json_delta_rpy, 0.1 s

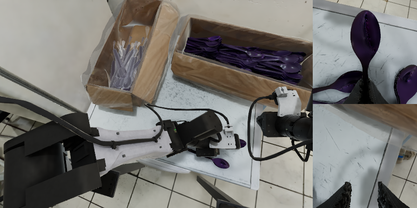R 308 -273 112, 36 12 -93, 22 -97 -4, 29. L 212 -154 70, 9 -72 -68, -98 -18 5, 6. Camera 131 -10 613, 31 18 -93, 22 -97 -11

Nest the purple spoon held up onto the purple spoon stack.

{"right": {"position": {"x": 0.5, "y": -0.1, "z": 0.0}, "rotation": {"roll": 0.0, "pitch": -0.2, "yaw": -0.1}}, "left": {"position": {"x": -2.1, "y": 1.1, "z": -2.3}, "rotation": {"roll": 0.6, "pitch": -1.5, "yaw": -3.0}, "grip": 0.00}}
